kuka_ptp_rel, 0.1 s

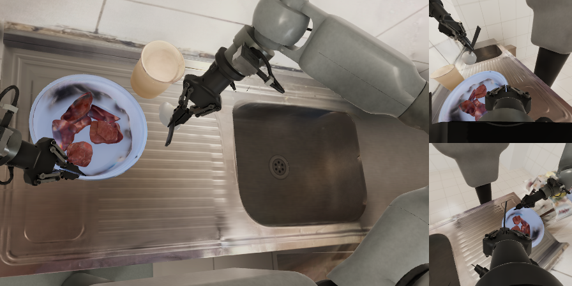R joints 59 55 -103 92 51 26 -73, 373 -64 326, -40 34 -85, 50 86 10, 5. L joints 150 20 -85 -111 -37 -16 42, 285 95 209, -16 -81 -57, -95 29 -14, 5. Camera 139 213 1020, 25 -46 -85, -7 -89 46

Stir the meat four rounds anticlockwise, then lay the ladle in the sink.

R: PTP_REL {A1 -0.65, A2 0.34, A3 0.01, A4 -0.57, A5 1.57, A6 -0.63, A7 0.03}
R: GRIP(0.0)
L: GRIP(0.0)
